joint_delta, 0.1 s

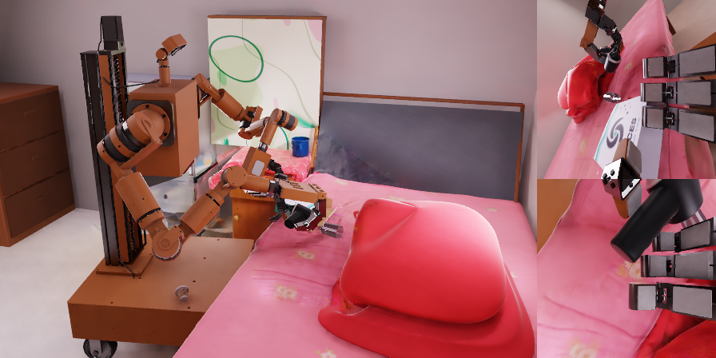R joints 128 -69 -121 -108 12 56 22, 483 -161 113, -35 0 -94, -78 55 29, 16, tips -136 -53 131, -146 -102 120, -102 -111 110, -64 -122 100. L joints -129 -59 -52 104 -82 -112 -22, 403 196 111, 89 -44 -7, -45 -85 -27, 35, tips -134 63 126, -131 103 125, -107 130 125, -82 153 114. Camera 570 -1773 860, -10 93 -34, 99 11 0

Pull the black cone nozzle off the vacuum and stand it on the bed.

R500500500500500500500498t500499499i500500500m499500499 L439433600533577523503499t500500500i500500500m500500500
